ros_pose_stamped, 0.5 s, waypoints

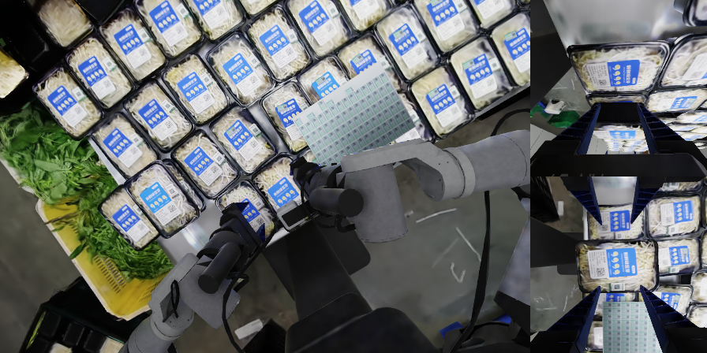R 295 -126 188, -1 32 -95, 100 4 1, 72. L 286 17 133, 1 -30 -95, 100 4 0, 70. Camera 428 -110 828, -10 7 -99, -54 -84 0
right_pose: {position: {x: 0.2952, y: -0.1262, z: 0.1884}, orientation: {x: -0.684, y: -0.711, z: -0.115, w: 0.115}}
right_gripper: {position: 0.0719}
left_pose: {position: {x: 0.2858, y: 0.0165, z: 0.1330}, orientation: {x: 0.683, y: 0.714, z: -0.106, w: 0.111}}
left_gripper: {position: 0.0697}

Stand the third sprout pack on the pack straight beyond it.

right_pose: {position: {x: 0.2892, y: -0.1318, z: 0.1884}, orientation: {x: -0.682, y: -0.713, z: -0.116, w: 0.116}}
right_gripper: {position: 0.0718}
left_pose: {position: {x: 0.2828, y: -0.0101, z: 0.1070}, orientation: {x: 0.684, y: 0.714, z: -0.105, w: 0.111}}
left_gripper: {position: 0.0695}
